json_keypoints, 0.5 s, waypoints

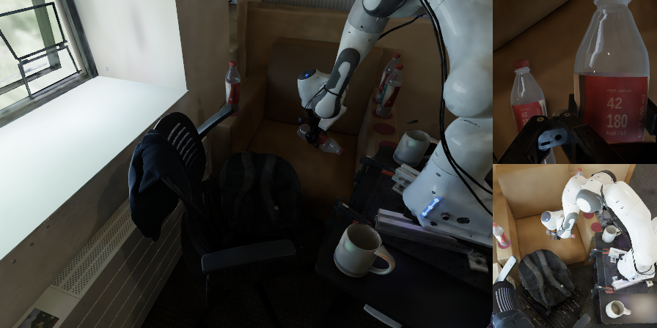R 424 -351 -152, -24 -25 -94, 21 93 -30, 62. Camera 119 683 588, 43 -63 -65, -82 -57 1
{"arm": {"points": [453.3, -321.4, -39.9, 415.5, -389.0, -140.3, 432.7, -313.0, -164.7]}}

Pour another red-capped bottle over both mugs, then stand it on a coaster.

{"arm": {"points": [527.1, -126.1, 59.7, 492.4, -170.5, -48.2, 505.8, -133.2, -60.0]}}
